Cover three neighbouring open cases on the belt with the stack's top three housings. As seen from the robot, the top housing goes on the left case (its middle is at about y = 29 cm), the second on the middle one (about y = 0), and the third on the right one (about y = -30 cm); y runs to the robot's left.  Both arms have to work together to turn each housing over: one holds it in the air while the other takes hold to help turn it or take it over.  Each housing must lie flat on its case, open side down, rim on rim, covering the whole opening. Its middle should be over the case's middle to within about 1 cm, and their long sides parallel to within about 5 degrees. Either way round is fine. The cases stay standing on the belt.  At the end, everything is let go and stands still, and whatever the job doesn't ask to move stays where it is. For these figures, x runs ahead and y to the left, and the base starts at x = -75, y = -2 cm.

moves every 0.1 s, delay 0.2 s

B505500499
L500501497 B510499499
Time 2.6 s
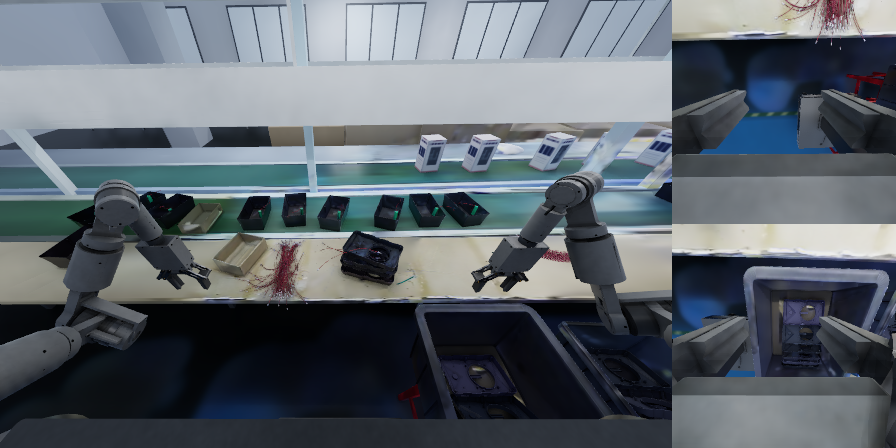C539 R618650347498600500600502502076e653615308 L386648352503600502600497497075e355617313 E500539

L500501497 B515499499
L500501498 B518499500
L500501498 B519498500
L500501498 B520498500
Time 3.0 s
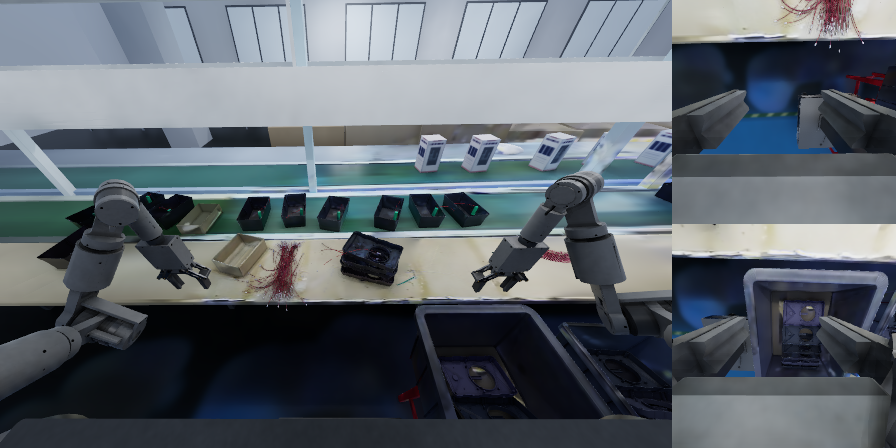C540 R619650349498600500600502503076e654614310 L387648352503600502600497498075e356617312 E500539

B520498500
B520498500
B520497500
B520497500
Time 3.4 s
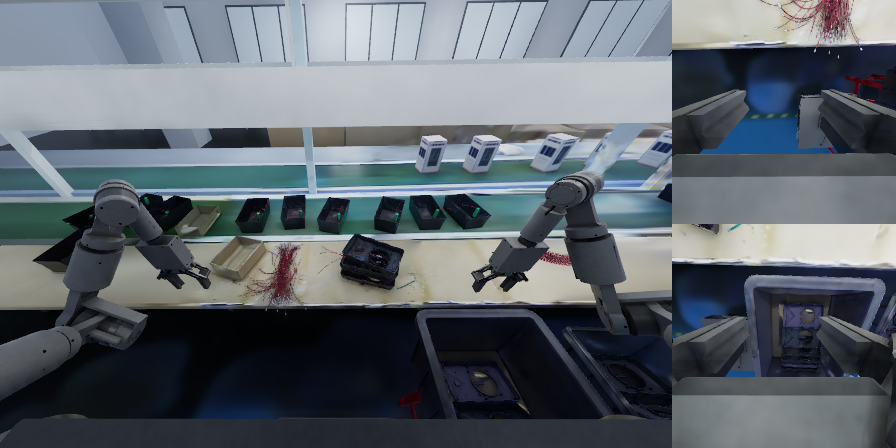C539 R620654350498600500600502503076e656618310 L388652353503600502600497498075e358621313 E500539

B520497500
B520497500
B519498500
B519498500
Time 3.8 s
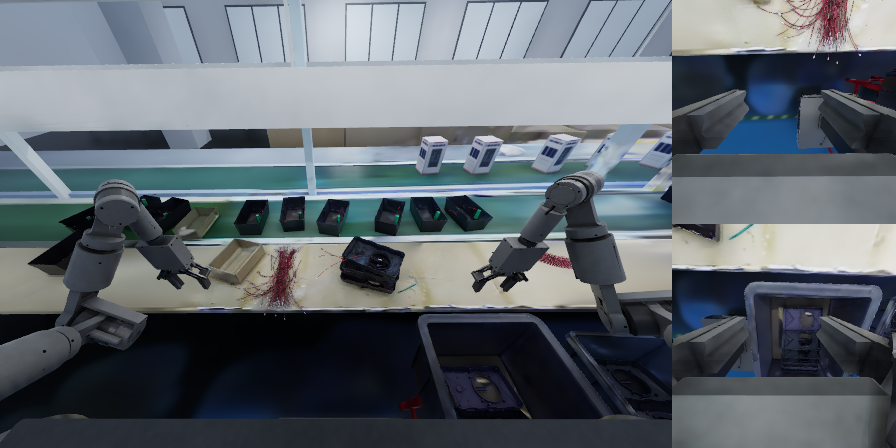C539 R615649349498600500600502503076e651614310 L383647351503600502600497498075e353616311 E500539

B519498500
B520497500
B520497500
B520497500
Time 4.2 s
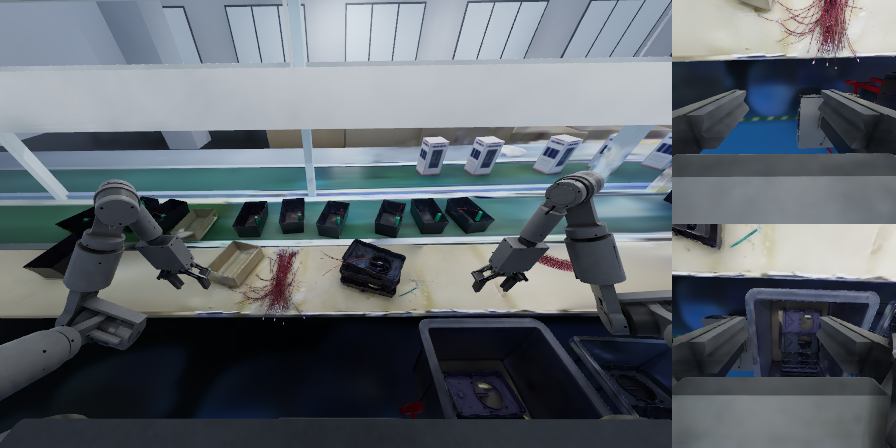C540 R619650348498600500600502502076e654615308 L387648352503600502600497497075e356617313 E500539

B520497500
B520497500
B520497500
B520497500
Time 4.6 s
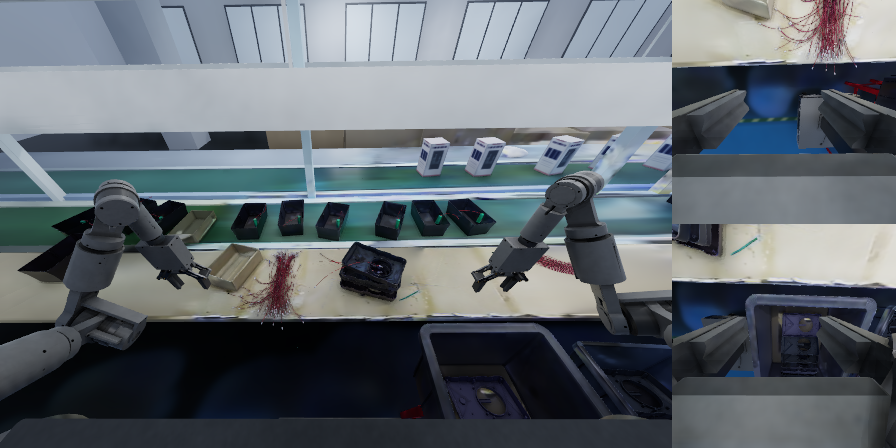C539 R617650350498600500600502502076e652614310 L385647354503600502600497497075e354617314 E500539

B520498500
B519498500
B519498500
B519497500
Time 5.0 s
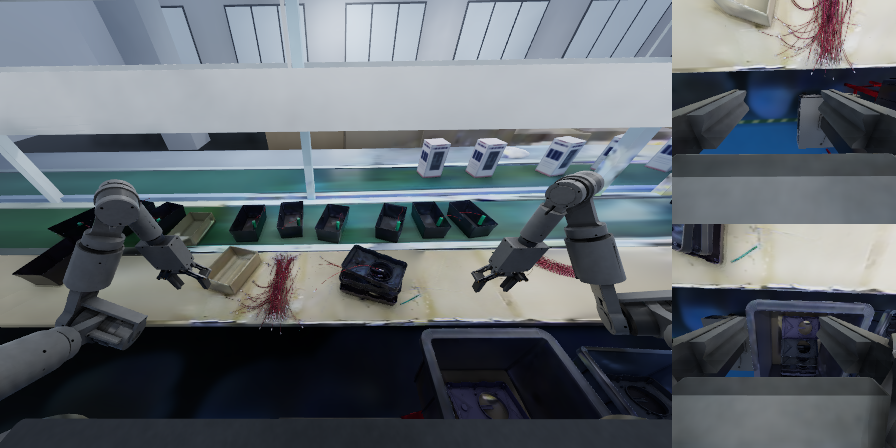C539 R622650347498600500600502503076e657614307 L390648350503600502600497497075e359617311 E500539

B520497500
B520497500
B520497500
B520498500
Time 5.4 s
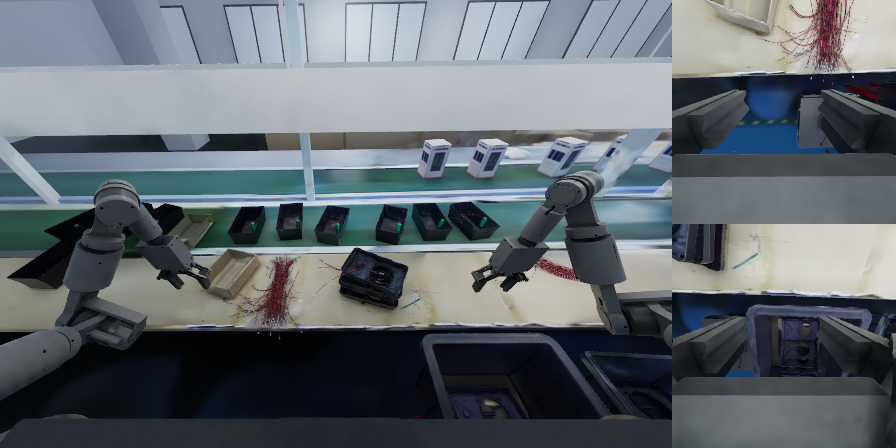C539 R618650352498600500600502503076e653614312 L386647353503600502600497498075e355617313 E500539

B520498500
B520498500
B520497500
B519497500
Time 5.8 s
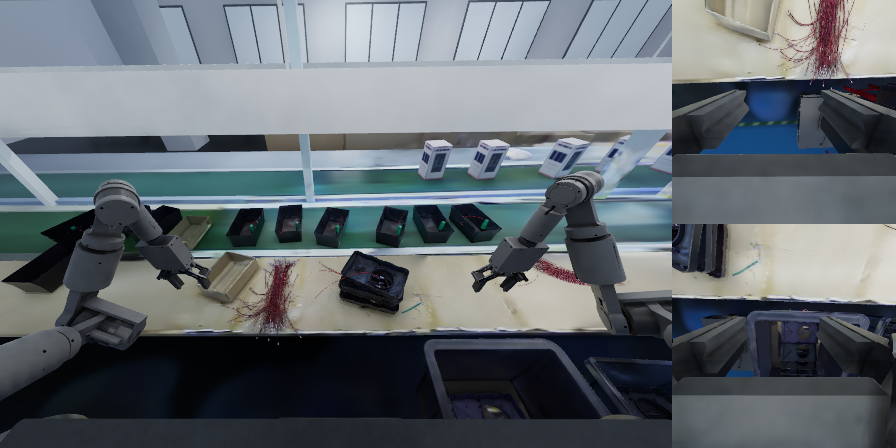C540 R618646348498600500600502502076e654610307 L387644353503600502600497496075e356613314 E500539

B519497500
B519497500
B520497500
B520497500
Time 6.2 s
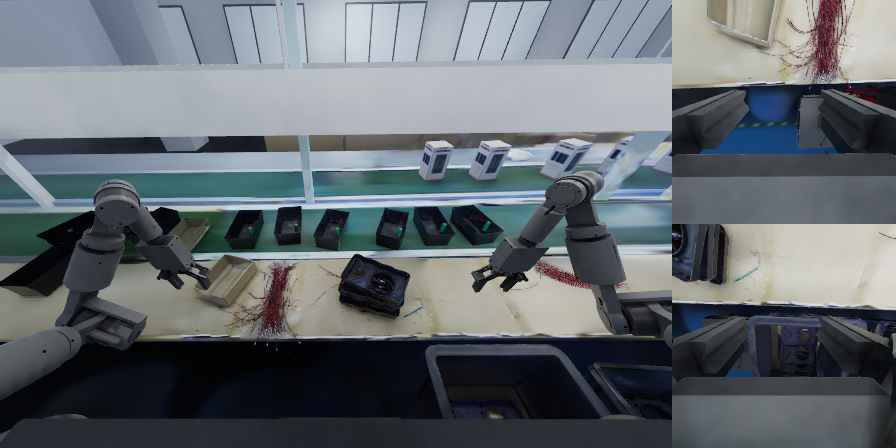C540 R616652346498600500600502502076e651616307 L384650350503600502600497497075e353619311 E500539

B520498500
B520498500
B520498500
B520497500
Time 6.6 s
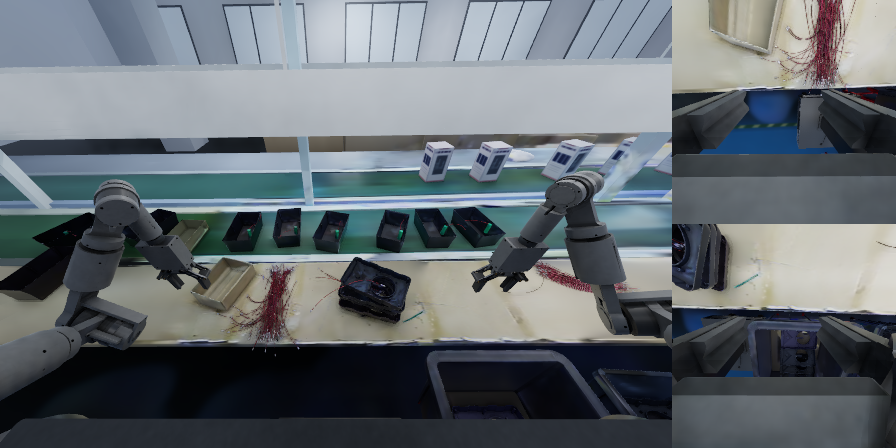C540 R618652351498600500600502503076e653617311 L386650353503600502600497498075e355619313 E500539

B520497499
B520497500
B519497500
B519497500
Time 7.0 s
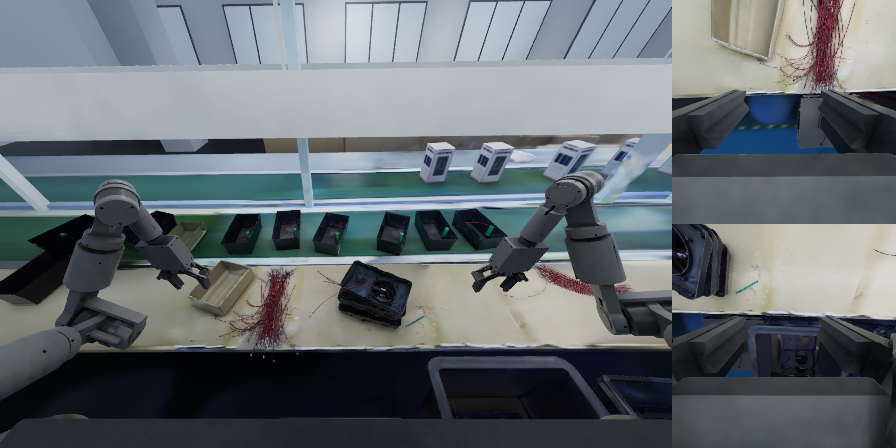C539 R618654349498600500600502501076e653618309 L387651355503600502600497496075e355621316 E500539

B519497500
B520498500
B520498500
B520498500
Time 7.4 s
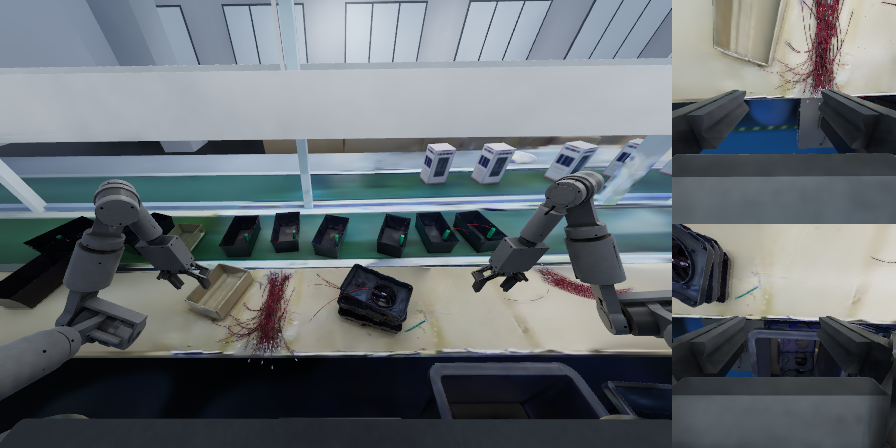C539 R612650352498600500600502503076e648615312 L381648354503600502600497498075e350617314 E500539

B520497500
B520497500
B520497500
B520497500
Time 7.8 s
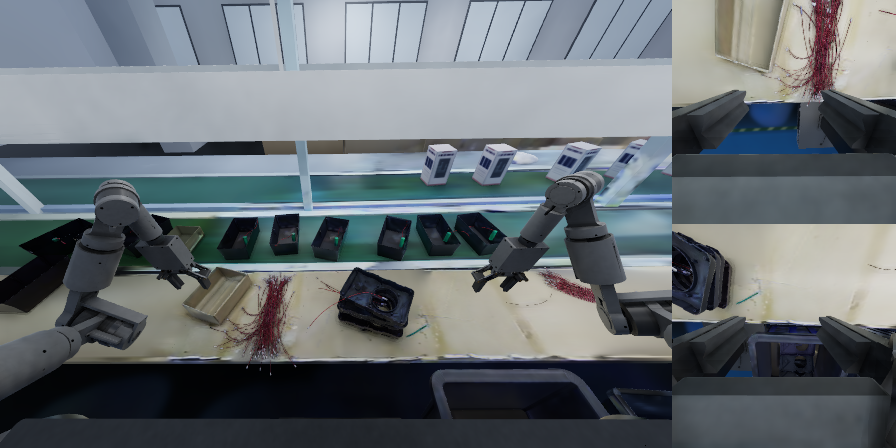C539 R617649349498600500600502502076e652613309 L385646353503600502600497497075e354616314 E500539

B520498500
B519498500
B519498500
B519497500
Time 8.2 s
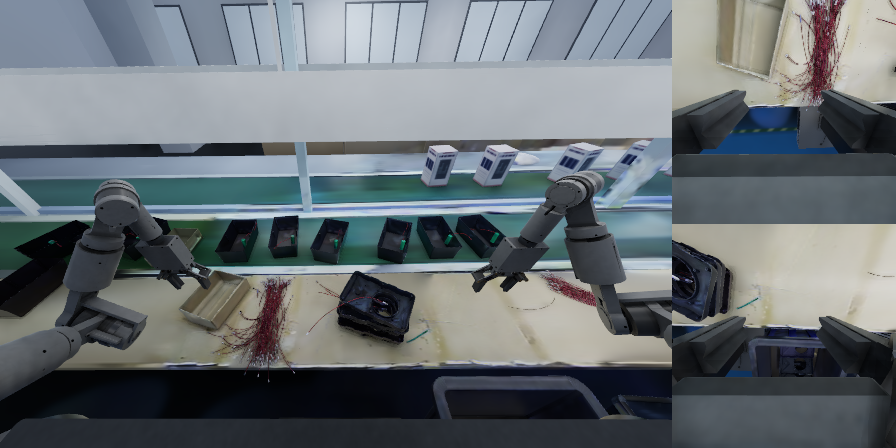C540 R616652348498600500600502503076e652616308 L384649351503600502600497497075e354619312 E500539

B520497500
B520497500
B520497500
B520497500
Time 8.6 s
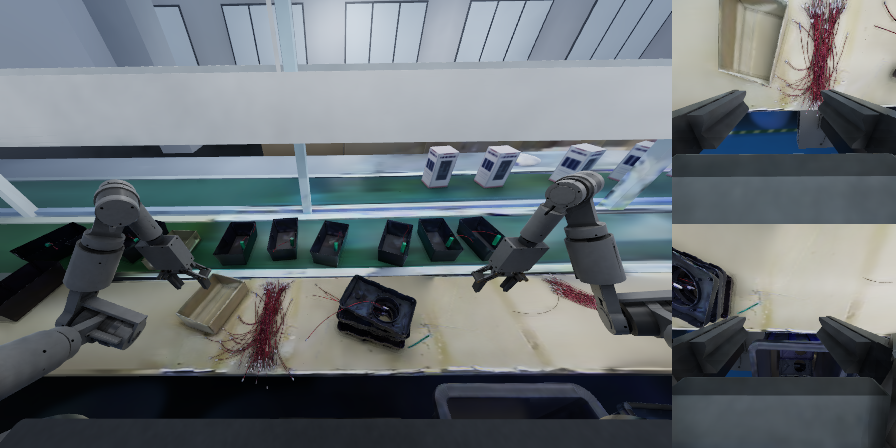C539 R615651349498600500600502504076e650616309 L383649350503600502600497498075e352618310 E500539

B520497500
B520498500
B520498500
B519498500
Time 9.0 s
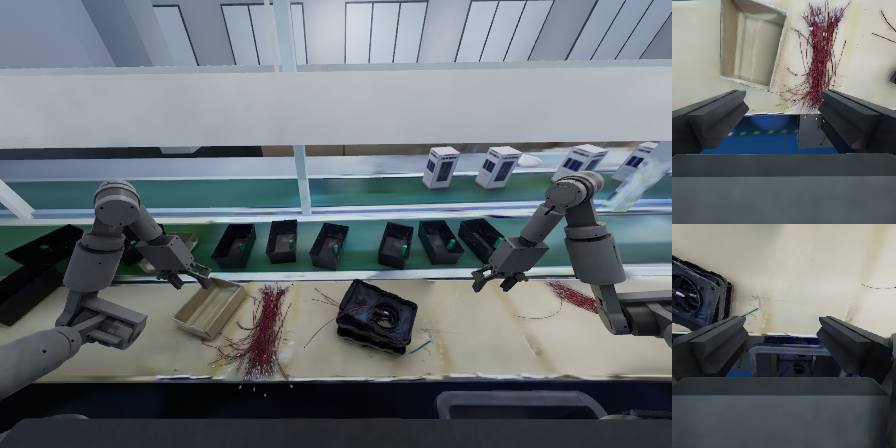C539 R616652354498600500600502504076e652616315 L384650355503600502600497498075e354619315 E500539

B519497500
B519497500
B520497500
B520497500
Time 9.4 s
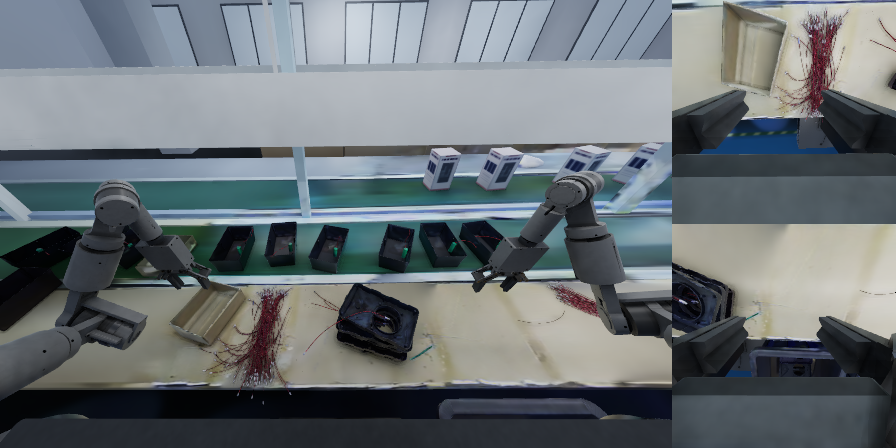C540 R618651347498600500600502503076e653616307 L386649351503600502600497497075e355618311 E500539

B520498500
B520498500
B520498500
B520497500
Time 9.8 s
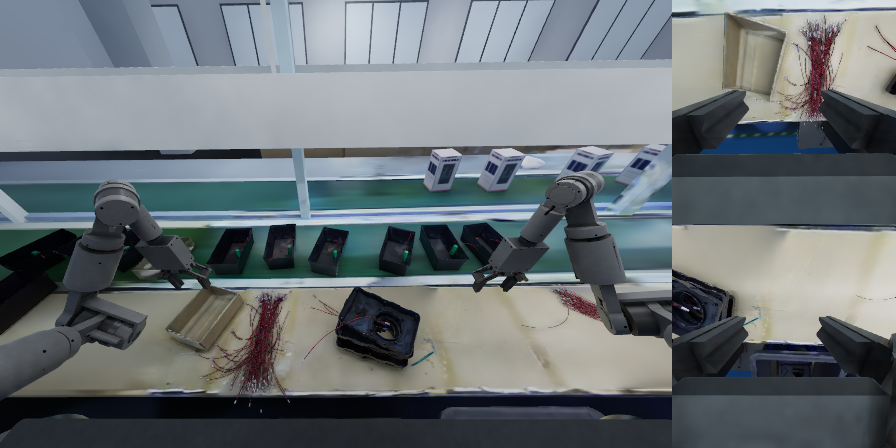C540 R622654347498600500600502503076e658619307 L390652349503600502600497497075e360621310 E500539

B520497500
B520497500
B519497500
B519497500
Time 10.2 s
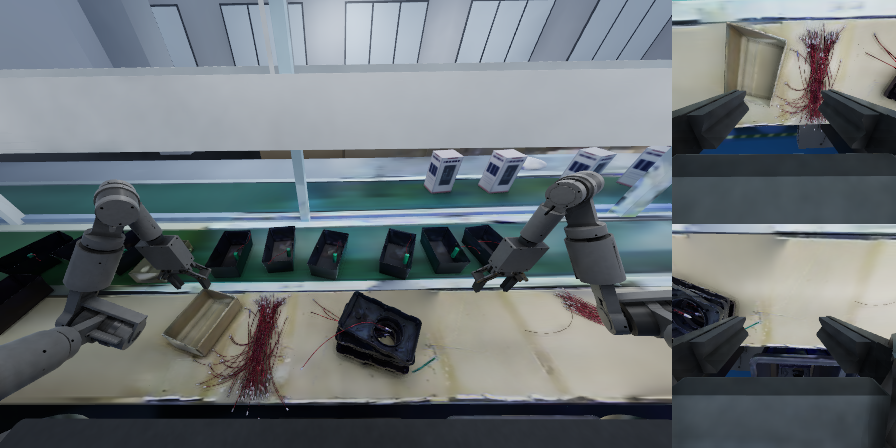C540 R618650347498600500600502502076e653615307 L386648351503600502600497497075e355618311 E500539

B519497500
B520498500
B520498500
B520498500
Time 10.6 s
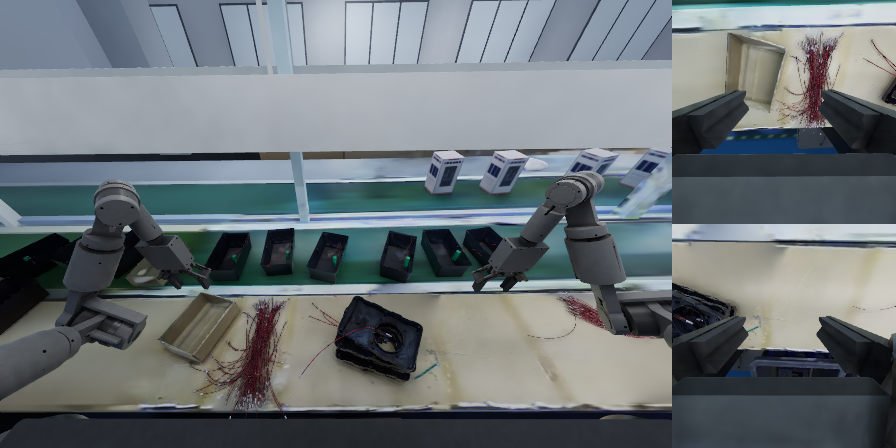C540 R619652347498600500600502503076e655616307 L387649351503600502600497497075e356619311 E500539

B520497500
B520497500
B520497500
B520497500
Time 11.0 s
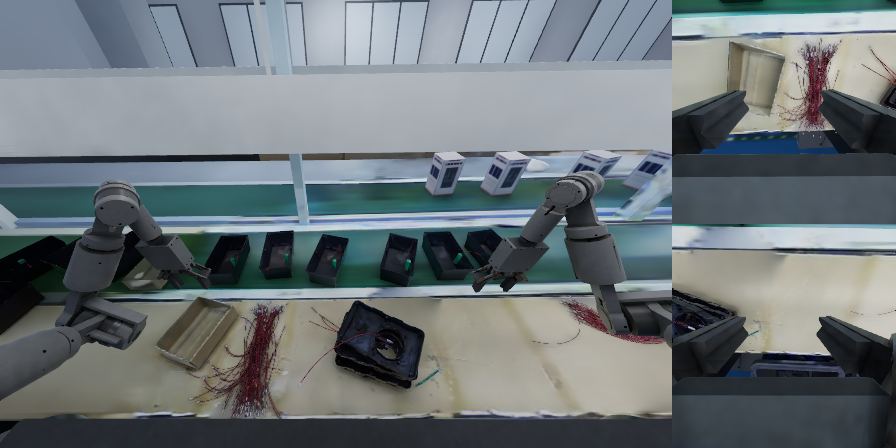C539 R615647349498600500600502502076e650612309 L383645354503600502600497496075e352614315 E500539

B519497500
B519498500
B519498500
B520498500
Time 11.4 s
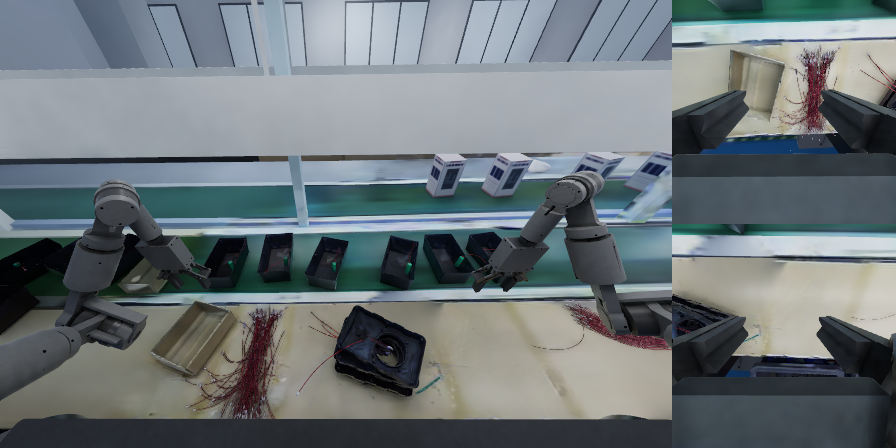C539 R617646346498600500600502503076e653611307 L386644348503600502600497498075e355613308 E500539

B520497500
B520497500
B520497500
B520497500
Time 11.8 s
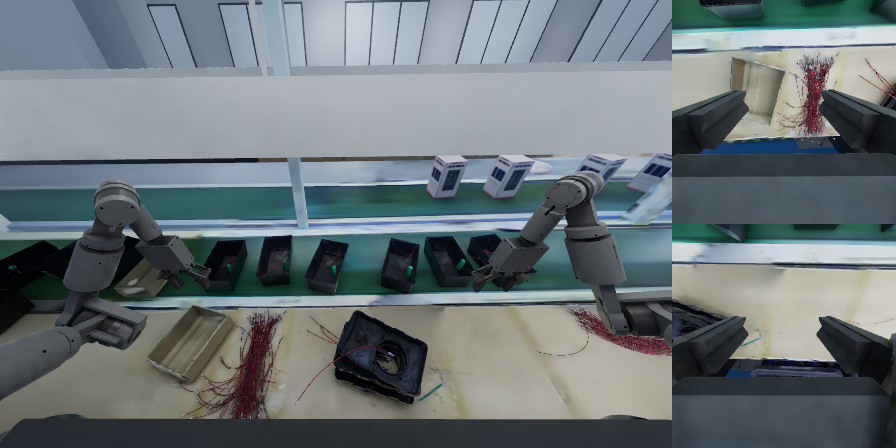C539 R618650350498600500600502502076e653615310 L386648353503600502600497497075e355617314 E500539

B520497500
B520498500
B519498500
B519498500
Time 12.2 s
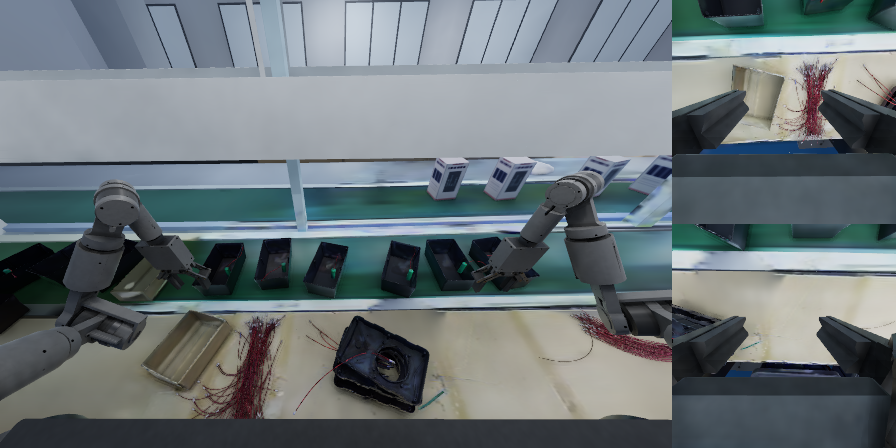C540 R620656349498600500600502503076e656621309 L388654350503600502600497498075e358623311 E500539

B519497500
B520497500
B515497500
B510498500
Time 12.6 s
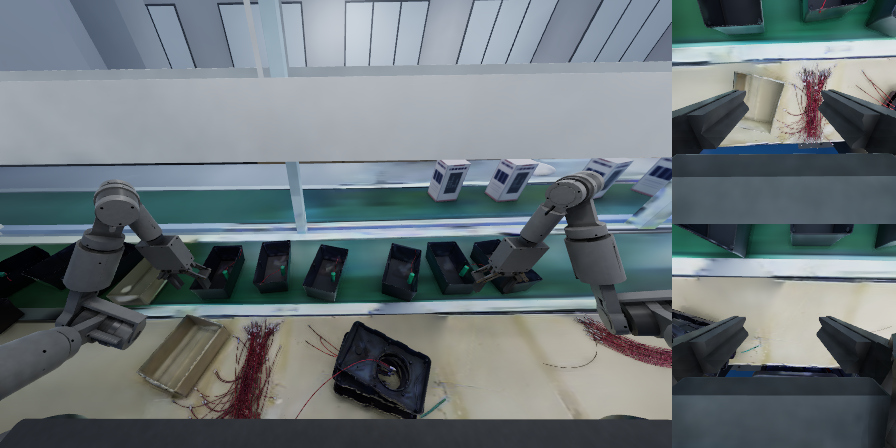C540 R618650347498600500600502503076e654615306 L386648350503600502600497497075e355617310 E500539

B505498500
hold
hold
hold
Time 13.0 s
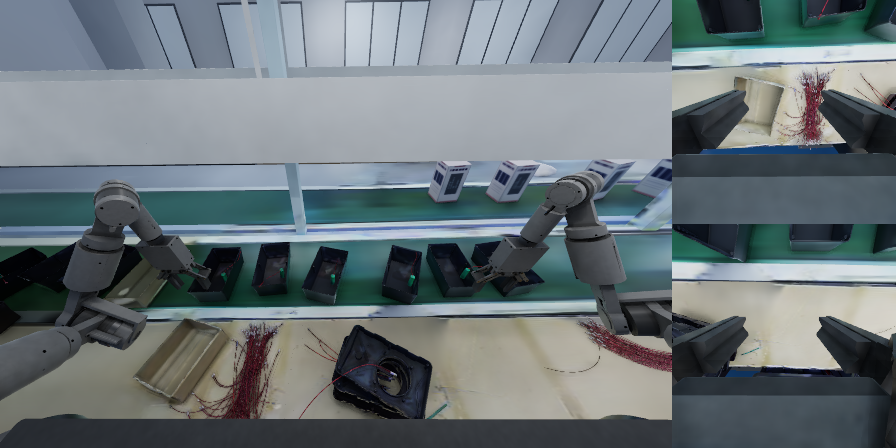C539 R619648349498600500600502503076e654612309 L387646350503600502600497498075e356615310 E500539

R495500499500498500465
R491501497500497501465
R480504494502494502475
R470506491502490503494e500501499
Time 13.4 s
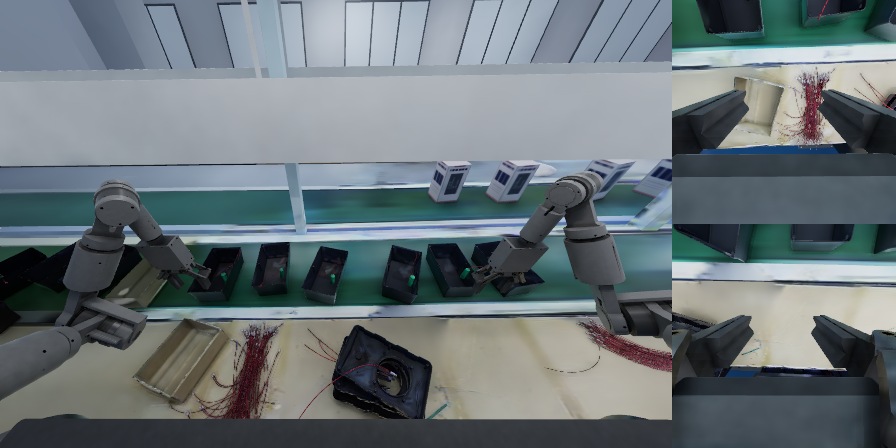C539 R617648348498600500600502505046e654613309 L387646350503600502600497498075e356615310 E500539

R459508488502486504505e498502500
R452510485504483504500
R448511484505482504500
R447511484504481504500
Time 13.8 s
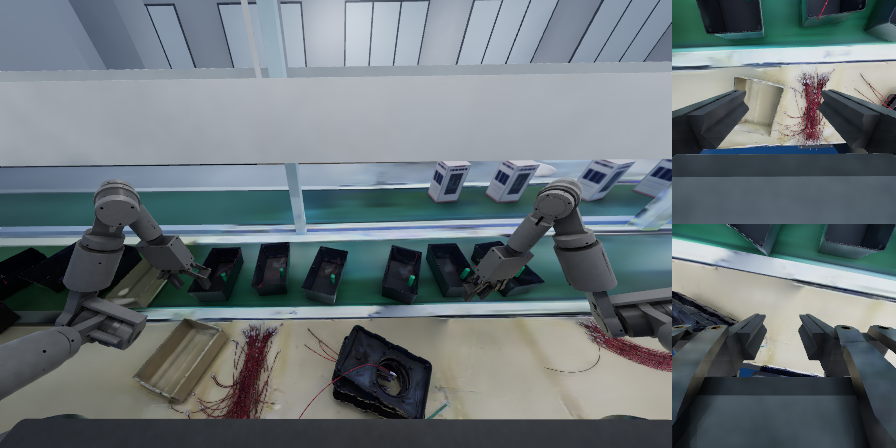C539 R600651343492600504597507525038e650615309 L387646350503600502600497498075e356615310 E500539

R446512485505481505500e484508501
R446513485506480505500e486508499
R448514485507479504500
R449515486507479504500
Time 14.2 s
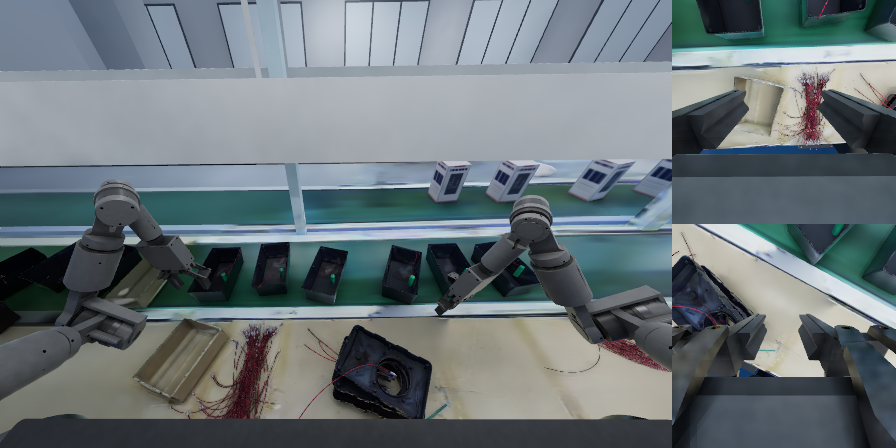C539 R577657336484598508584510553038e642621308 L387646350503600502600497498075e356615310 E500539

R452516487508479504500
R454517488509478504500
R461518492508480503500
R468519494507484502500
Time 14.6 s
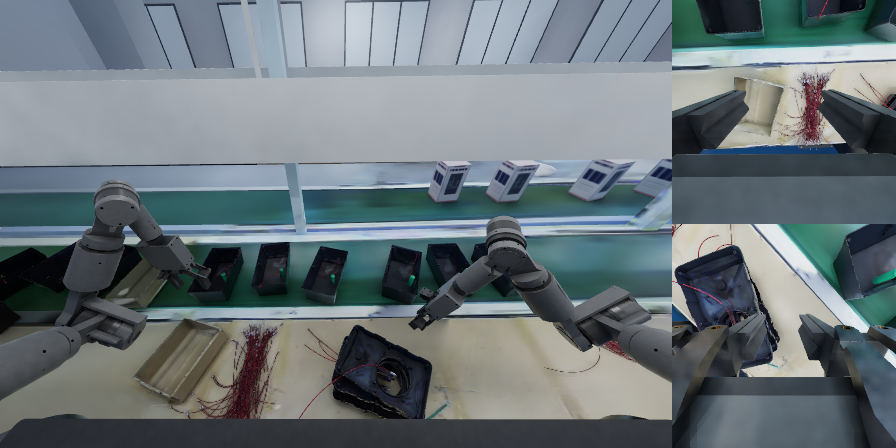C539 R556664331474596514561505579038e637625306 L387646350503600502600497498075e356615310 E500539

R477519497505490502500
R483518499503495501500
R490513500
R495508500
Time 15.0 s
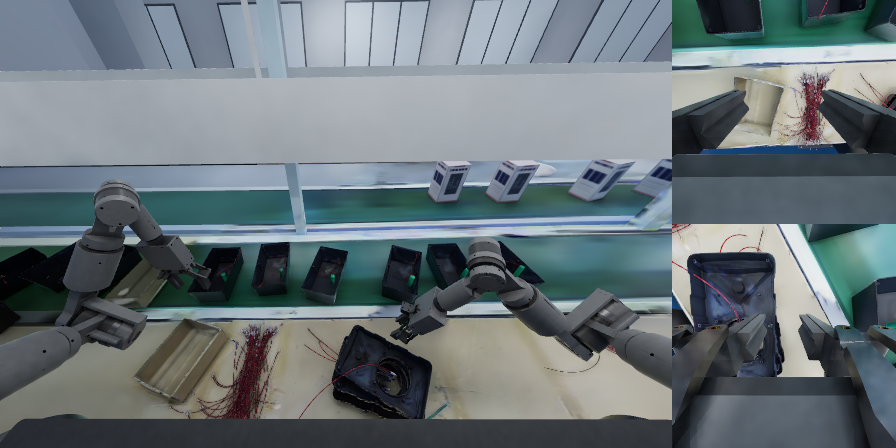C539 R545672329469594517547500588038e635627303 L387646350503600502600497498075e356615310 E500539

R498504501
hold
hold
hold
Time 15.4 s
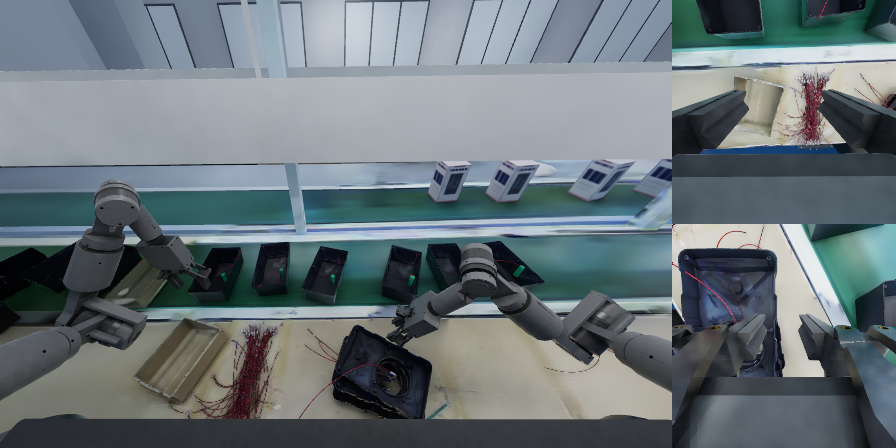C539 R544674329469594517547500588038e634628302 L387646350503600502600497498075e356615310 E500539

R497503499
R495505498
R491510498
R488516498
R488520499
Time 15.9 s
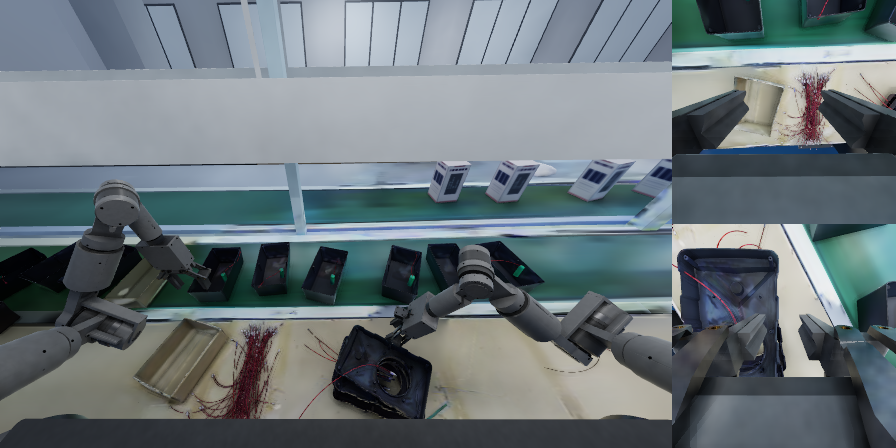C539 R542676329469594517547500588038e633629301 L387646350503600502600497498075e356615310 E500539

R490521501
R492520503
R493519503
R495516502
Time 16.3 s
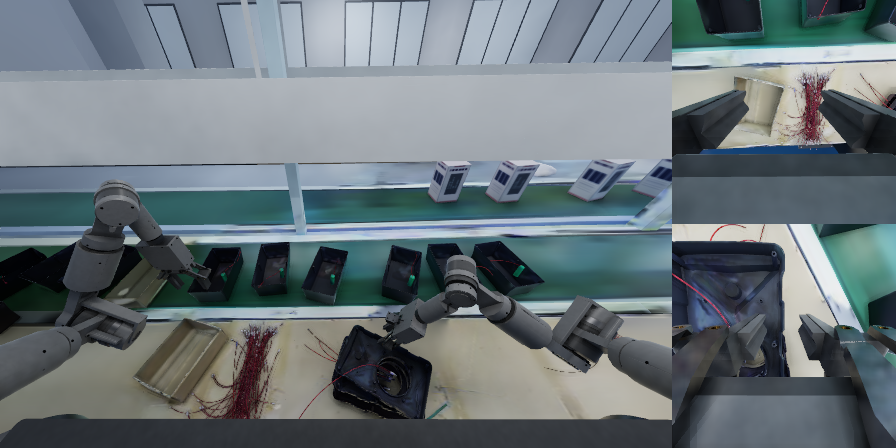C539 R537685329469594517547500588038e631631299 L387646350503600502600497498075e356615310 E500539

R496513502
R497508501499501500462
R498504500499501500462
R500502500500500500474
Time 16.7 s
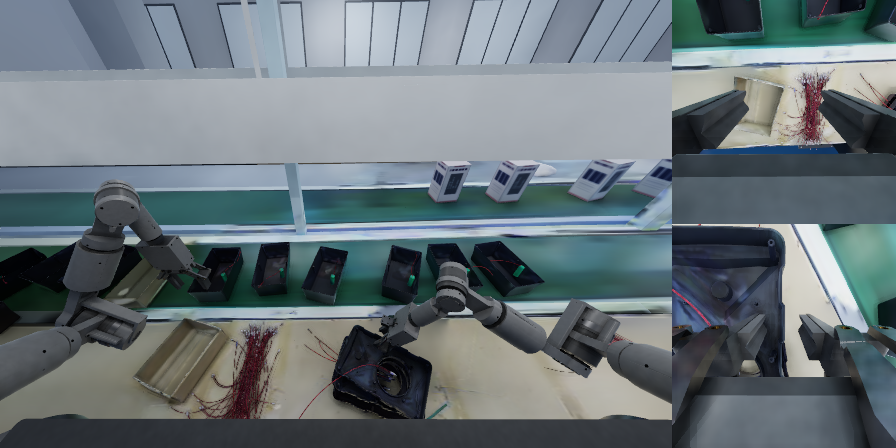C539 R535691330469594516547500588027e631632297 L387646350503600502600497498075e356615310 E500539

R500500501500500500494
hold
hold
hold
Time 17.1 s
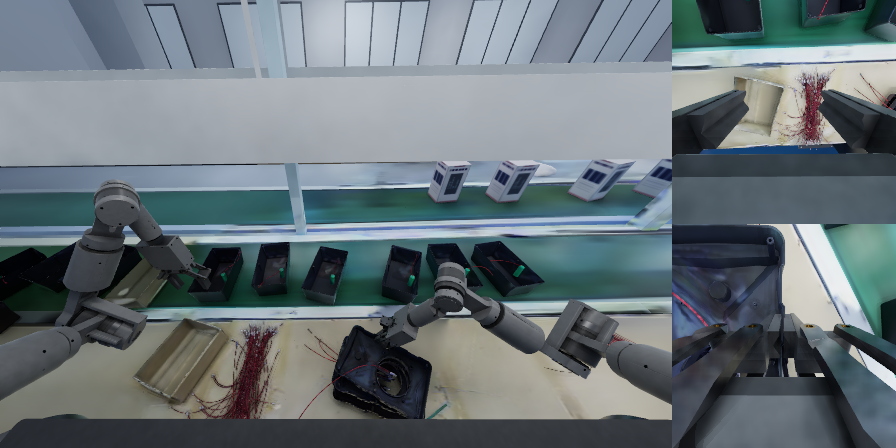C539 R535691330469594516547500588003e630632297 L387646350503600502600497498075e356615310 E500539

hold
R500495500 L500500500500500500485
R500490500 L500500500500500500485
R499479502 L500500500500500500489e484490499
R497469504 Le479487499
R491460509499508506498
R487455515498515510498
